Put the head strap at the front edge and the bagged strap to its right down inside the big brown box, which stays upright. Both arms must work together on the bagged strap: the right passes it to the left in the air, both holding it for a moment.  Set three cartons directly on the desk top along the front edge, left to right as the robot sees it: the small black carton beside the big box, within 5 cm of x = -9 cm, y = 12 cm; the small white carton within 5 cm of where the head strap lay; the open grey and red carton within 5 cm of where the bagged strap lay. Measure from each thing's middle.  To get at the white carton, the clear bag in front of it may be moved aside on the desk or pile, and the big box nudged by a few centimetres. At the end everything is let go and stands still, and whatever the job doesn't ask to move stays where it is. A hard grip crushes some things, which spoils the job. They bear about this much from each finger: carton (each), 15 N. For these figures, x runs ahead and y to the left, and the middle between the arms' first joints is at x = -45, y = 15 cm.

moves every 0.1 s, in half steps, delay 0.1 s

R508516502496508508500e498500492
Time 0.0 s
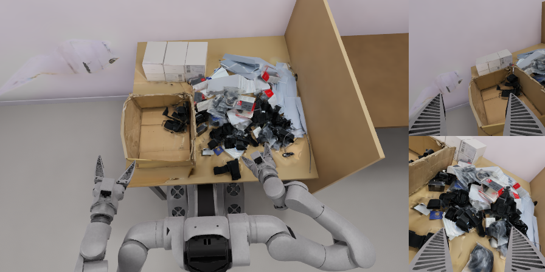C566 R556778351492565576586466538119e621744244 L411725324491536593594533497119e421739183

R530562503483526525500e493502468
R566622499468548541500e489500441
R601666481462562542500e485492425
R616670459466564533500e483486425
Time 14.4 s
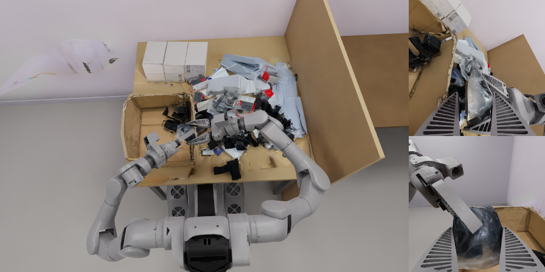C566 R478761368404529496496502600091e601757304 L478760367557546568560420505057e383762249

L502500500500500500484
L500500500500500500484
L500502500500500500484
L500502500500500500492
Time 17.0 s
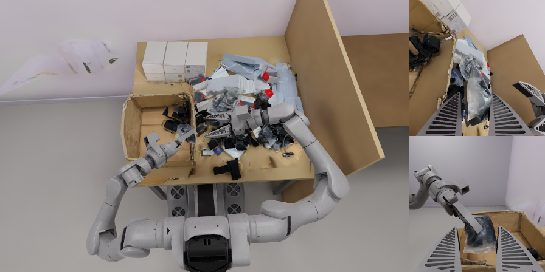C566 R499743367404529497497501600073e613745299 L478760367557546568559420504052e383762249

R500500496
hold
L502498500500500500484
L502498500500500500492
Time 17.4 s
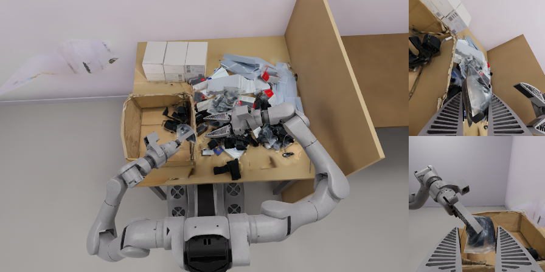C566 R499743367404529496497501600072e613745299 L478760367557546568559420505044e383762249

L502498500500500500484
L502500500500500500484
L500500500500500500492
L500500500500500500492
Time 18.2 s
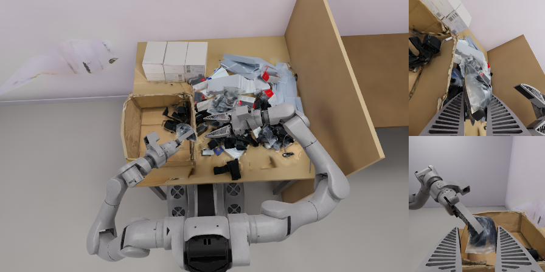C566 R499743366404529496497501600072e613745299 L478760368557546568558419506041e383762250

L494512544487486483490e493492522
L487520559485480481490e493490528
L477530571483474479490e491488530
L462542580483470479485e491486532
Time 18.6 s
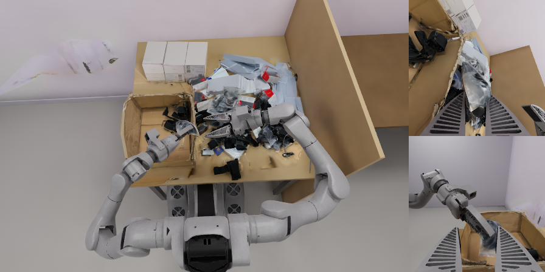C566 R499743366404529496497501600072e613745299 L477765379554546570545414522037e382760255

L448554586481466481492e490484534
L432568585481462483492e490482536
L416576584483458487492e490480534
L400586576484456493490e491480532
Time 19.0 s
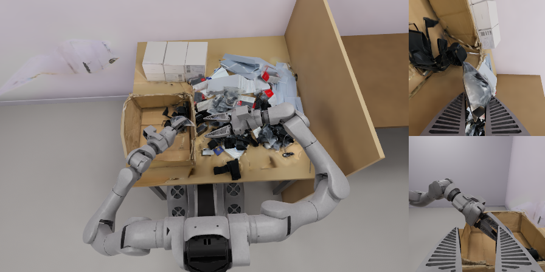C566 R499743366404529496497501600072e613745299 L465779395541551576526414544037e380757261

L387586565486456497490e493482530
L380582551488456499489e493482526
L380576539492460502488e493482522
L385564529494464506492e493484518
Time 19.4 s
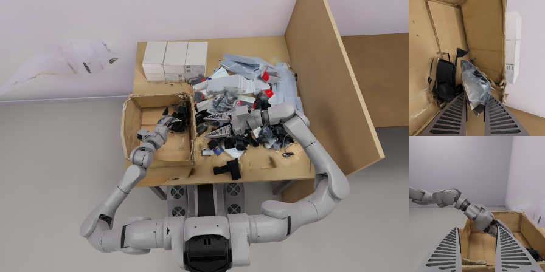C566 R499743366404529496497501600072e613745299 L444797405519558579509418557033e379754266

L399552517496470508492e495488516
L421532512498478506492e497490512
L450516506500486504490e498494506
L478504505500494502490e498498502
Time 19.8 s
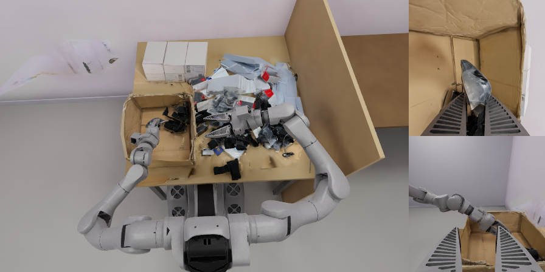C566 R499743366404529496497501600072e613745299 L428806407504560580503420560033e378752269

L494500504
hold
hold
hold
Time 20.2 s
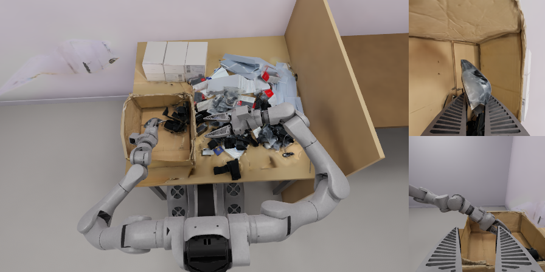C566 R499743366404529496497501600072e613745299 L427806407503560580503420560033e378752269

L500512500
L500524500
L502522498
L502524498
L502528500
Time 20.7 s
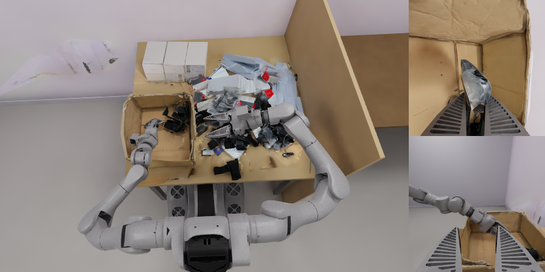C566 R499743366404529496497501600072e613745299 L427809408503560580503420560033e379753269

L502530498
L502516498502500500540
L502506498502500500540
L503494486500500498534
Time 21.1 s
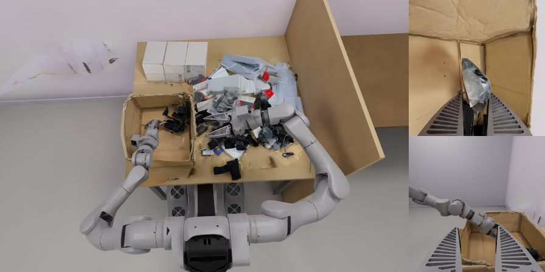C566 R499743366404529496497501600072e613745299 L427812408503560580503420560067e379754268

L499480474500500500513
L498460452498500500506
L499448436
L503424440500502500500
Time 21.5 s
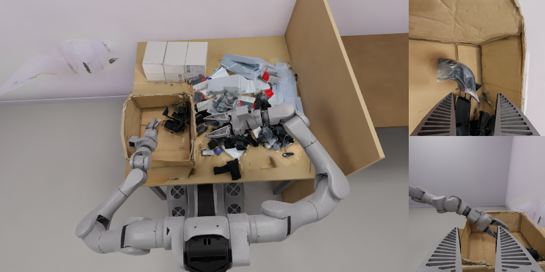C566 R499743366404529496497501600072e613745299 L426802401503558581503419558079e376750263

L506412448504502500500
L504402462506502500500
L501404468504500498500e483446477
L483404471508500500500e486454455
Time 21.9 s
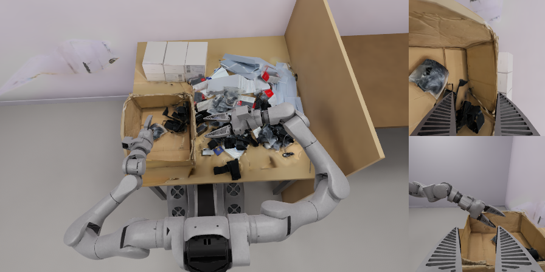C566 R499743366404529496497501600072e613745299 L425780395503554584503416554079e373741255

L465406472510502500500
L448440464508504500500
L430452463510502498500
L418464462510500496500e527520385
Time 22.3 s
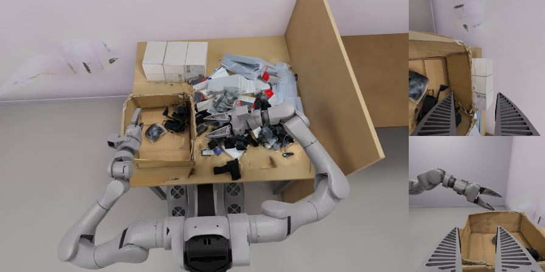C566 R499743366404529496497501600072e613745299 L413758390502544590505410543079e374739240

L411458468512500497500e531512397
L419466470510500498500
L427464475510500498500
L449474484508500498500
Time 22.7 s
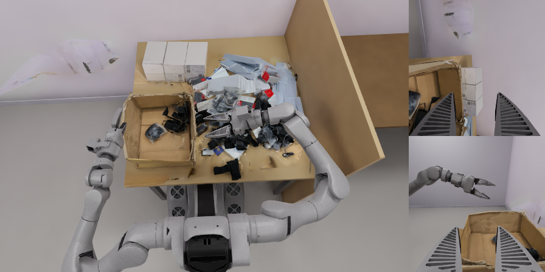C566 R499743366404529496497501600072e613745299 L396747385502535594505406535079e378742224

L464484488506502498500
L484492493
L496500498
L504502500
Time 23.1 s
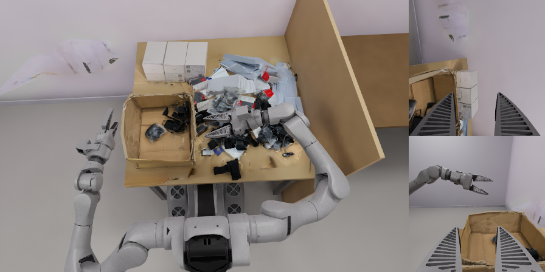C566 R499743366404529496497501600072e613745299 L392745384502532595505405532079e381744220

L504502500
L504502500
hold
hold
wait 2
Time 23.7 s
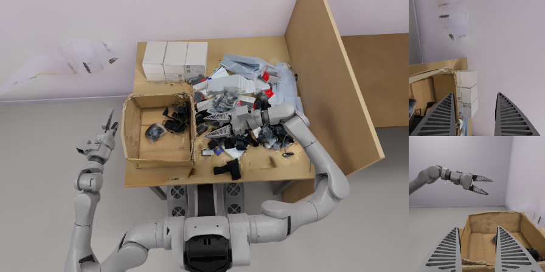C566 R499743366404529496497501600072e613745299 L392745384503532595504405532079e381744220

hold
R498508498498498498500e498498504
R494532490498496490500e500494506
R491564484499496478500e502486508
R493594474499494468500e506478510
R503612470502494460500e508472510
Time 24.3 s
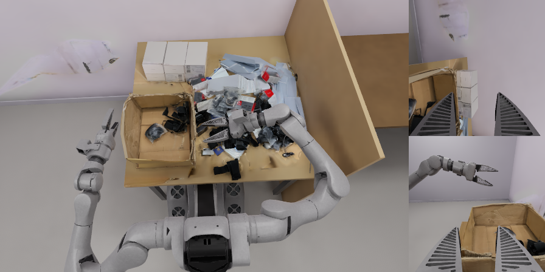C566 R497756361409541491492505600072e613743300 L392745384503532595504405532079e381744220

R517622471504496456500e510466508
R535628470506496452500e512464507
R555624472508496450500e512460505
R569614477510496452500e512460501
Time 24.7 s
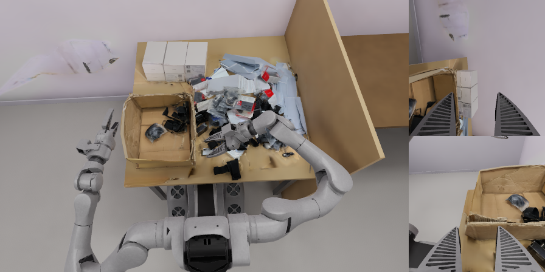C566 R503783352428568488490507599072e615737300 L392745384503532595504405532079e381744220

R579600484512498454500e514460497
R583584490512500458500e514462495
R580564496514500465500e512466491
R574546501513500471500e511472488
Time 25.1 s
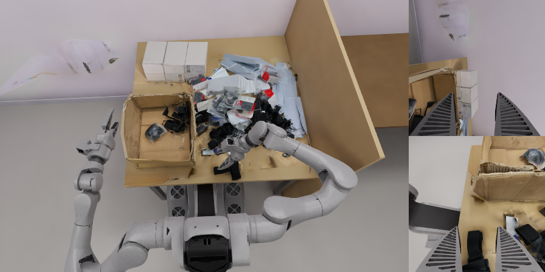C566 R518803346450586490489505599072e618731299 L392745384503532595504405532079e381744220

R562534501511500474500e508476490
R546520504509502482500e506482492
R528506511508502490500e504488494
R514502511506502494500e502494496
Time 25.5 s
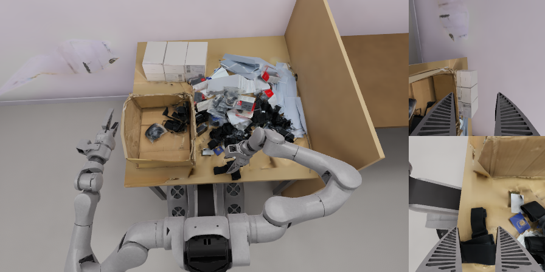C566 R527808345461592494490502599072e619727297 L392745384503532595504405532079e381744220

R506500510
R504498508
R504500508
R504500508
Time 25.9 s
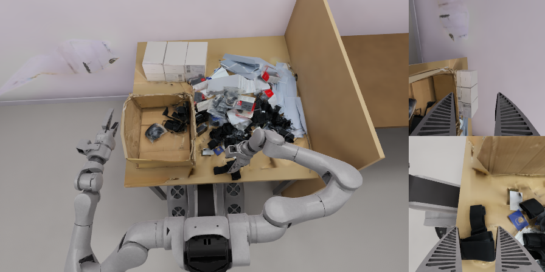C566 R527808345462593495490501600072e620727297 L392745384503532595504405532079e381744220

R504500508
R504500506
R502500504
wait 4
R496510500
R492520500
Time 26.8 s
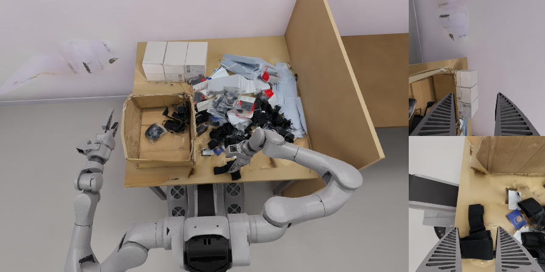C566 R527808346463593496491500600072e619727297 L392745384503532595504405532079e381744220

R490528498
R488532493
R488532493498498502500
R488532493
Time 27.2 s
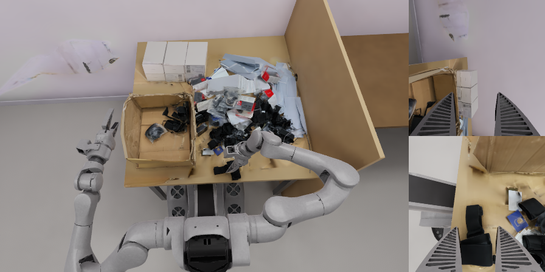C566 R525814346463593497490500600072e618729299 L392745384503532595504405532079e381744220

R490520494
R490520494
R488526495
R486530493
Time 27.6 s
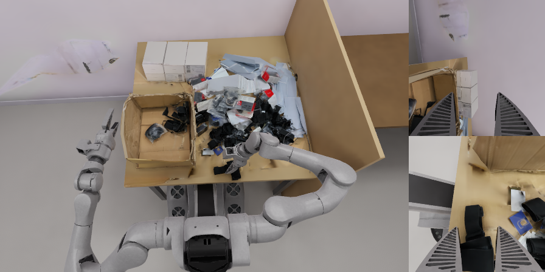C566 R524818347462593496490500600072e617731300 L392745384503532595504405532079e381744220

R484530491
R486528491
R486528491
R486528493
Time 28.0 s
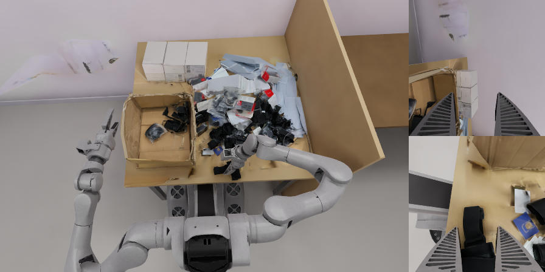C566 R522823346463593496490500600072e616733301 L392745384503532595504405532079e381744220

R488526493
R492516492498498500493
R494506492498500500493
R496502494498500502486
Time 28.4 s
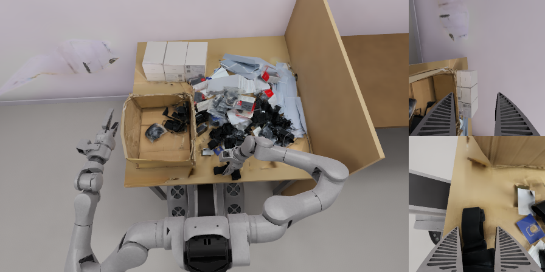C566 R520826346463593496490500599064e615735302 L392745384503532595504405532079e381744220

R498502494498500502486
R498502492498500502486
R498502492498500500486
R498500494498500500486
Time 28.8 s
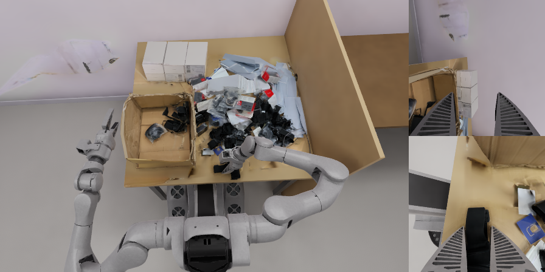C566 R521827346462593496490500600040e615735302 L392745384503532595504405532079e381744220

R498500496498500500486
R498500498500500500486
R500500500500500500493
R500500500500500500493
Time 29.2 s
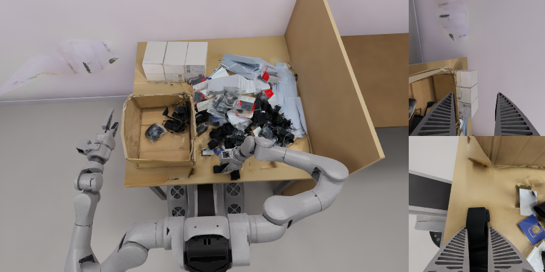C566 R520827345462593495490501599036e615735302 L392745384503532595504405532079e381744220

R500500502500500500493
hold
R500482500
R500466500
R500434502
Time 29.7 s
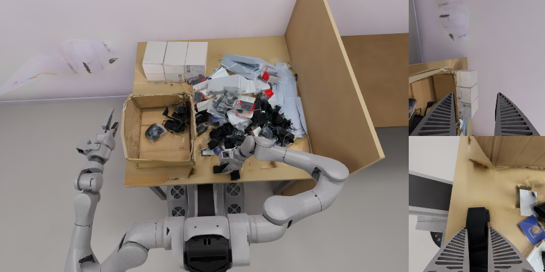C566 R520824345462592495490502599036e615733302 L392745384503532595504405532079e381744220

R502410504
R498390510
R493382512
R477380517
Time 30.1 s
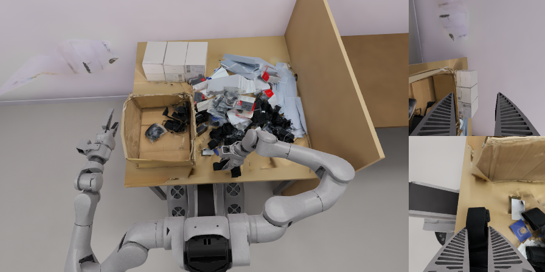C566 R519804345462592494490502599036e615727306 L392745384503532595504405532079e381744220

R463384520
R447392526
R435398531
R420408534
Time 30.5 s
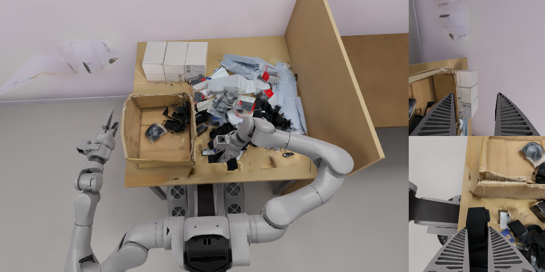C566 R510783349462592495491502600036e607718318 L392745384503532595504405532079e381744220

R412416536
R404426536e411436570
R400430536e407430560
R398426545
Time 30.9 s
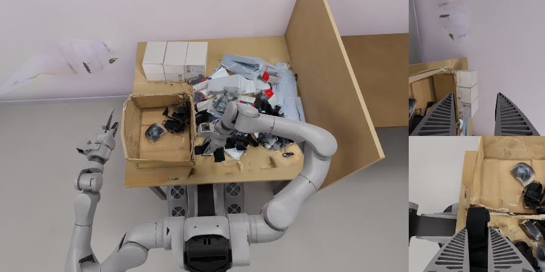C566 R492769355462592494490502600036e590709332 L392745384503532595504405532079e381744220

R398430541
R400434534
R400434538e401422516
R408440536e410420504
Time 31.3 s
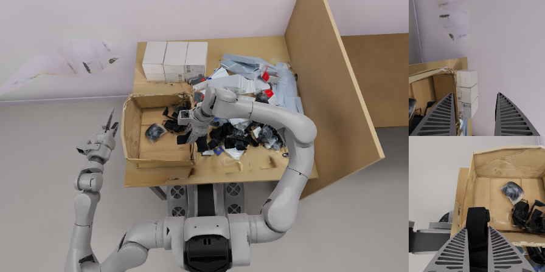C566 R473757362463593493491504600036e571698339 L392745384503532595504405532079e381744220

R414436536506498502490
R439454523
R459470518
R479484511e478470493
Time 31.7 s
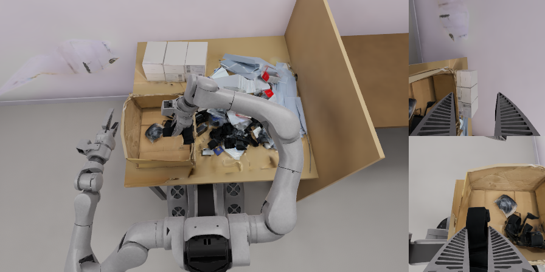C566 R460748367462592494490502599036e559689339 L392745384503532595504405532079e381744220

R492492506e492476494
R498492506
R500494506
R500496504
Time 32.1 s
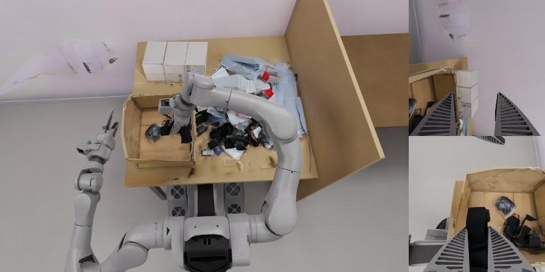C566 R459747367462592495490502599036e557686338 L392745384503532595504405532079e381744220

R500498504
hold
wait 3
R496510502e494502500
R486542503498500498490e488512503
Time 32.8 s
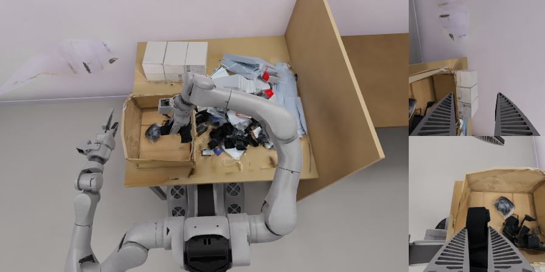C566 R459748368462592495490501599036e556687339 L392745384503532595504405532079e381744220

R472586505496502498490e478526507
R458626504494504500490e473542511
R452650504494508502490e469554511
R452664506496512502490e465560510
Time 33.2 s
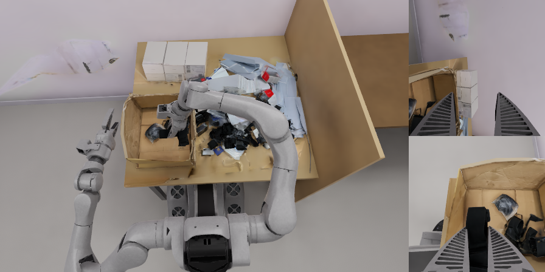C566 R453770371462592495494503600036e552693340 L392745384503532595504405532079e381744220

R456670506498516500490e464560506
R464664508498518500490e464560504
R473648513502520500490e468556501
R483626515504520500490e474548499
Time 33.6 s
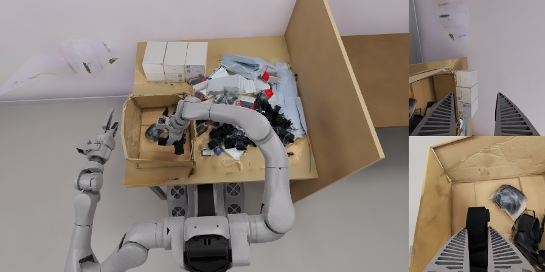C566 R447802375462592501508502600036e547703341 L392745384503532595504405532079e381744220

R491596512502516500490e480536499
R494558506502510500490e486524499
R494524498e492512500
R496508492
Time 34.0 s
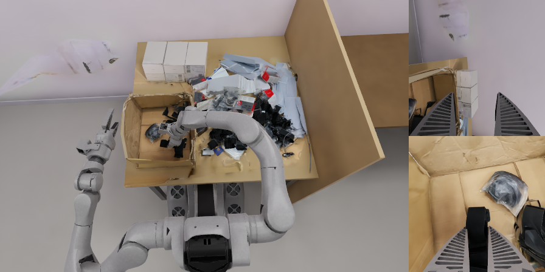C566 R445814378462592507517500599036e544708341 L392745384503532595504405532079e381744220

R498506492
R500506492
R500506492
R500504494
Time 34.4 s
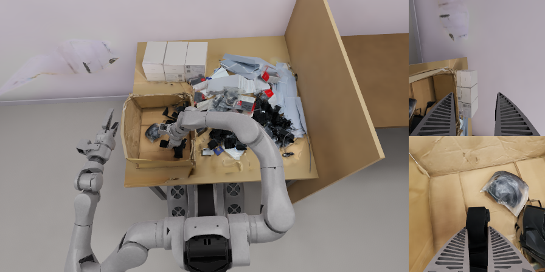C566 R445815377462592506516500599036e544708341 L392745384503532595504405532079e381744220

hold
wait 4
R500512500
R500524500
R500520502
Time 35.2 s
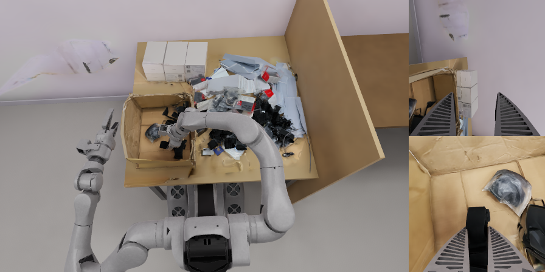C566 R445817376462592505517501599036e544709341 L392745384503532595504405532079e381744220

R500520504
R500524504
R500526502
R500514502500498498536
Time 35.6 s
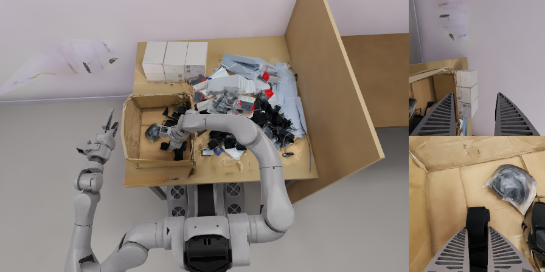C566 R445821376462592505517501599036e543712341 L392745384503532595504405532079e381744220

R500504504500498498536
R504484502500498498524
R512470501
R518440503
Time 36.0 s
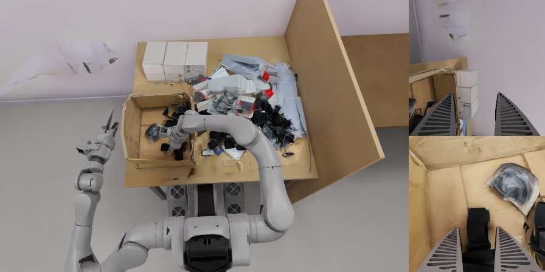C566 R446820376463593505516501599069e544710341 L392745384503532595504405532079e381744220

R520416501502498500500
R520392505504494500500
R520380505506492498500
R516372509508490498500
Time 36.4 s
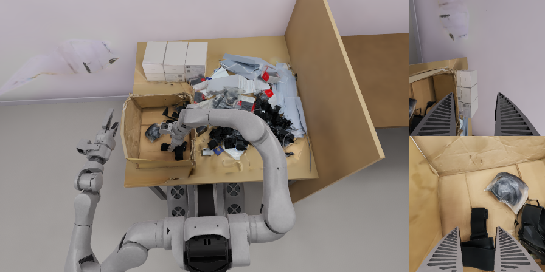C566 R449802375463593505512500599069e548699340 L392745384503532595504405532079e381744220

R512372507508488498500
R528376511512484499500
R543382514514480497500
R569398517516474497496
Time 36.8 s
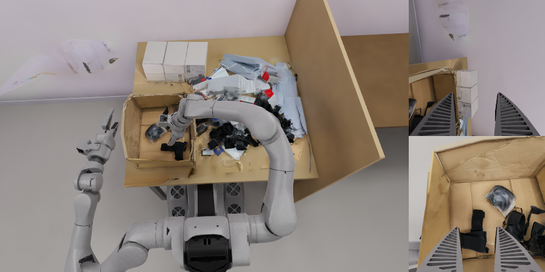C566 R454780375464593505501495600069e555684337 L392745384503532595504405532079e381744220

R585412520520470497500
R597422520520470497493
R597424518518470499500
R599428519518470499494
